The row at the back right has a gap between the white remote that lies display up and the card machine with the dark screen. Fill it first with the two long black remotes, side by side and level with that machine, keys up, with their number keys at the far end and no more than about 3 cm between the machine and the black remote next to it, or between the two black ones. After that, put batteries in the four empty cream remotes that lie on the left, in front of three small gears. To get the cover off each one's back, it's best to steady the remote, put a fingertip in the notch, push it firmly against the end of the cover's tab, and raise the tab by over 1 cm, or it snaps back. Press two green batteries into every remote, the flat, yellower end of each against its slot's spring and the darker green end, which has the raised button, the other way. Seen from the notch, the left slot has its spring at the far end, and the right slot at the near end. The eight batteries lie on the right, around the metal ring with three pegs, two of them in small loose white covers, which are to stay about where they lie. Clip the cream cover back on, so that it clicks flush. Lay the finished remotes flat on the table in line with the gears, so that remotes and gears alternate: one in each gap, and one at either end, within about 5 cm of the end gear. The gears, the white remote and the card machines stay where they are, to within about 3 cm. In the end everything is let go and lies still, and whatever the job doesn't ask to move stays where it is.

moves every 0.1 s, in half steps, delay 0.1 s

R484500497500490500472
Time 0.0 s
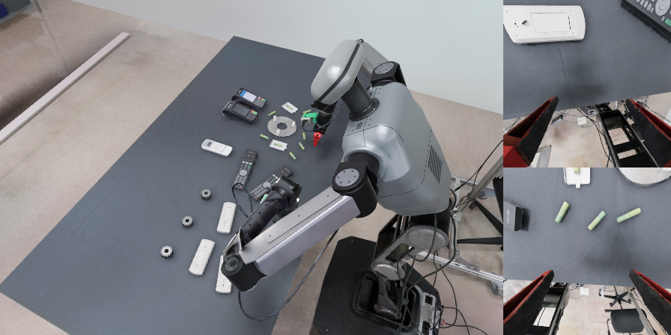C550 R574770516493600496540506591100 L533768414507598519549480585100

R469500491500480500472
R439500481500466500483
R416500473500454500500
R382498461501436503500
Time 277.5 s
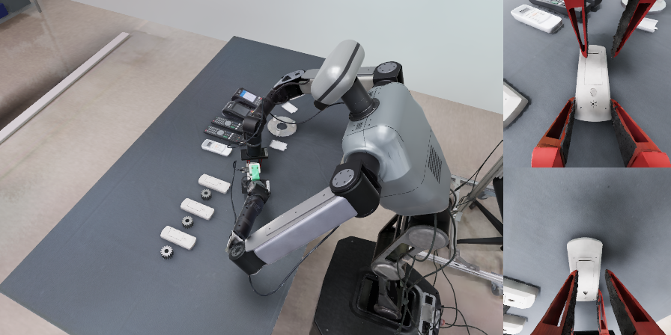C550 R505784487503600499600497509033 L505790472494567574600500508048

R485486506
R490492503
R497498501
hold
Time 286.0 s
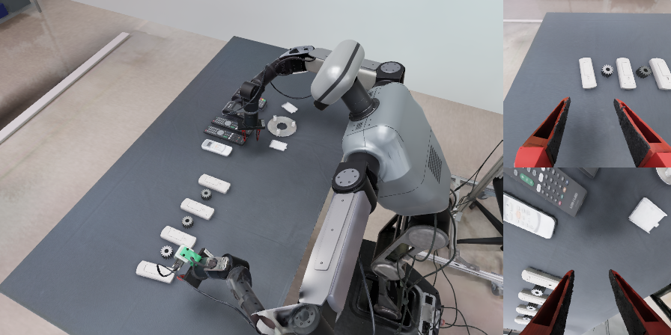C550 R501765507501600491600500509044 L450758365434568531543500590065

hold
hold
hold
hold
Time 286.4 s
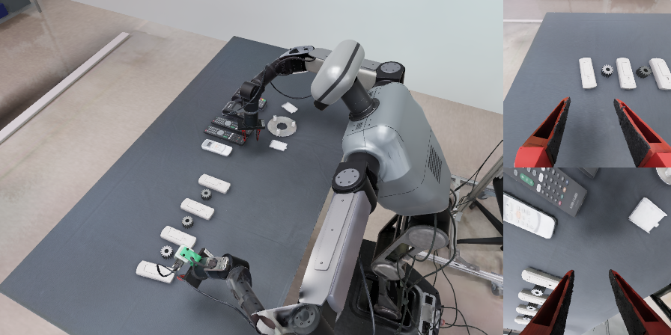C550 R501765507501600491600500509044 L450758365434568531543500590065

hold
hold
hold
hold
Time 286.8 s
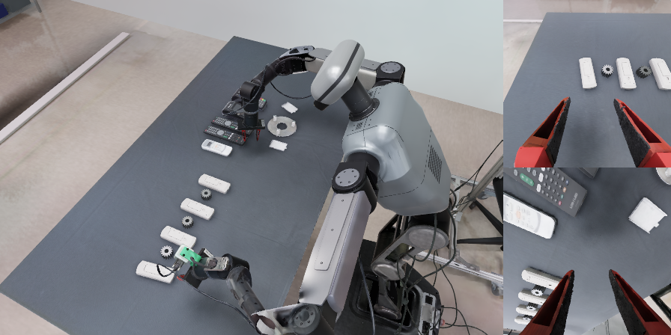C550 R501765507501600491600500509044 L450758365434568531543500590065

done
